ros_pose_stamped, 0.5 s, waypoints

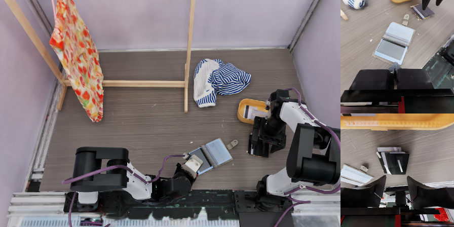R 198 -333 42, 1 1 -100, -26 -97 -1, 65. L 111 -68 19, 66 -63 -42, -67 -74 5, 0. Camera -172 0 960, 50 2 -87, 0 -100 -3
right_pose: {position: {x: 0.1985, y: -0.3334, z: 0.0415}, orientation: {x: -0.991, y: 0.132, z: -0.004, w: 0.005}}
right_gripper: {position: 0.0654}
left_pose: {position: {x: 0.1109, y: -0.0676, z: 0.0192}, orientation: {x: 0.790, y: -0.292, z: 0.495, w: 0.213}}
left_gripper: {position: 0.0000}

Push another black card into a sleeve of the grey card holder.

right_pose: {position: {x: 0.1947, y: -0.3378, z: 0.0276}, orientation: {x: -0.992, y: 0.123, z: -0.003, w: 0.010}}
right_gripper: {position: 0.0660}
left_pose: {position: {x: 0.1083, y: -0.0598, z: 0.0068}, orientation: {x: 0.798, y: -0.311, z: 0.479, w: 0.195}}
